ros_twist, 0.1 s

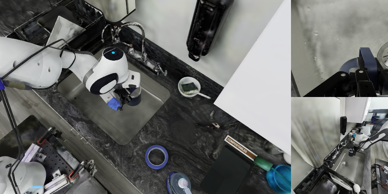R 535 -71 217, -1 -1 -100, 15 99 -1, 14. Camera 266 -452 1102, 35 31 -88, 66 -75 0

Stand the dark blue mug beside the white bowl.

twist: {linear: {x: 0.115, y: -0.233, z: 0.056}, angular: {x: 0.01, y: 0.01, z: -0.25}}
gripper: {position: 0.000}
